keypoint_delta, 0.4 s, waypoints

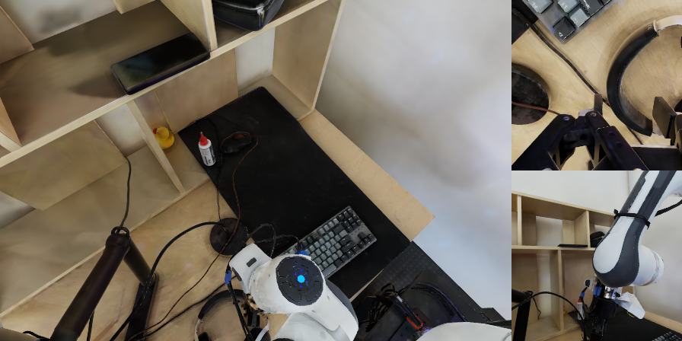R -14 760 43, -23 97 0, -9 -2 -100, 53. Camera 885, 1 89 46, 100 -1 0

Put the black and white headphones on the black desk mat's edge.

R472598500492497500496500508
